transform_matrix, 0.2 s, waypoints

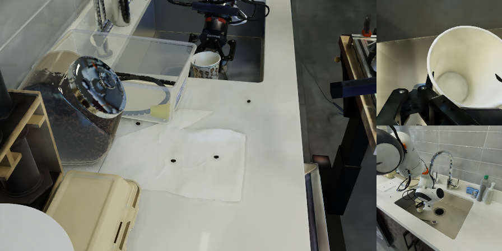R 564 83 103, 14 69 -71, 98 -21 -1, 77. Camera 492 1124 767, 9 -76 -64, -99 -11 -1
matrix: 0.150 0.978 0.143 0.564 0.692 -0.207 0.692 0.083 0.706 -0.005 -0.708 0.103; gripper: 0.077

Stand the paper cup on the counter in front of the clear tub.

matrix: 0.056 0.997 0.059 0.552 0.703 -0.082 0.706 0.098 0.709 0.002 -0.705 0.151; gripper: 0.076
